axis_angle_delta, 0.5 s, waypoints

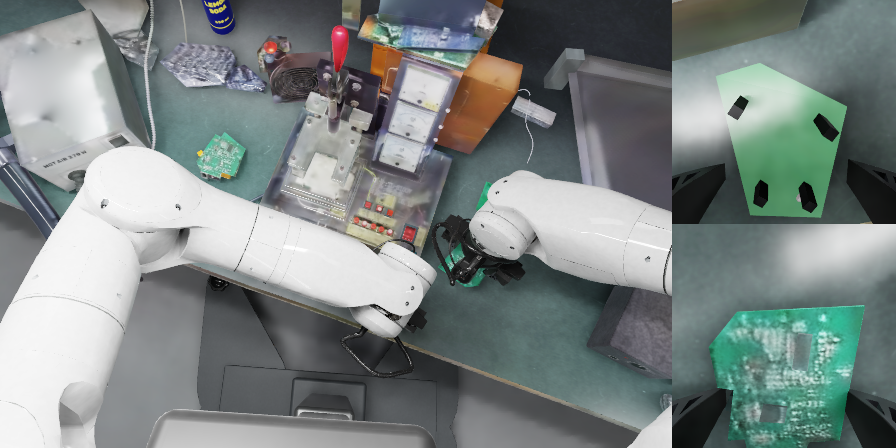R 327 -252 25, -1 -5 -100, 61 79 -4, 70. L 232 -90 17, 7 -4 -100, -49 -87 0, 85. Camera 112 -17 884, 29 2 -96, 7 -100 0

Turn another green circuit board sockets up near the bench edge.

right position: -0.5 0.3 1.1; rotation: 0.58 0.51 -0.64 1.0; gripper: 5.6
left position: 0.2 0.0 1.3; rotation: -0.91 -0.43 0.00 2.9; gripper: 8.9
